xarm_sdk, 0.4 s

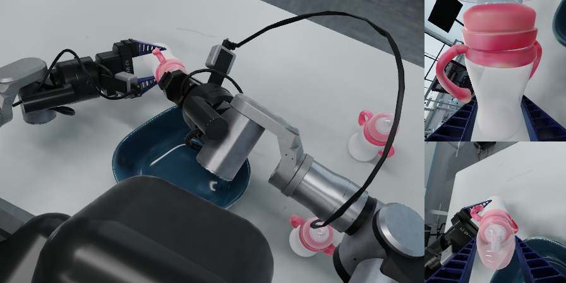R 424 176 189, 47 60 -64, 16 -78 -61, 59. L 482 249 109, 70 -65 -30, -60 -32 -73, 60. Camera 90 -62 1037, 28 14 -95, 44 -90 0
right.set_servo_cartesian([424.1, 175.6, 189.3, -136.4, -27.6, -12.1])
right.set_gripper_position(483)
left.set_servo_cartesian([482.0, 249.4, 108.7, -112.0, -37.8, -118.9])
left.set_gripper_position(491)

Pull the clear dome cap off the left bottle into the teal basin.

right.set_servo_cartesian([397.1, 142.4, 209.8, -135.9, -25.9, -10.1])
right.set_gripper_position(151)
left.set_servo_cartesian([481.4, 250.2, 107.5, -112.1, -37.8, -118.7])
left.set_gripper_position(160)
